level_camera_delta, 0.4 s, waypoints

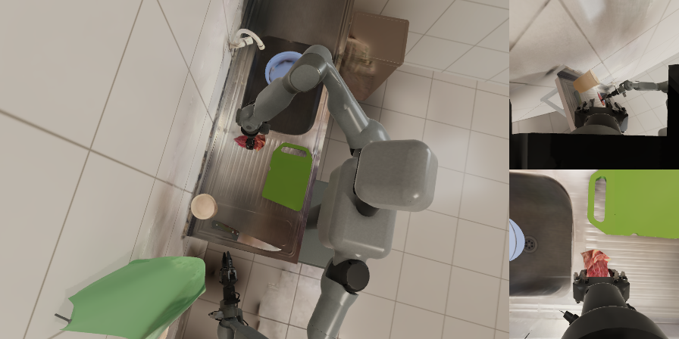R -16 1437 428, 0 100 -1, -18 -1 -98, 68. L -120 1308 -96, -11 14 98, 51 -84 17, 35. Camera 1578, 0 98 20, 100 0 0

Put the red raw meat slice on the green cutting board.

R502477497501485501460 L500500500500500500501
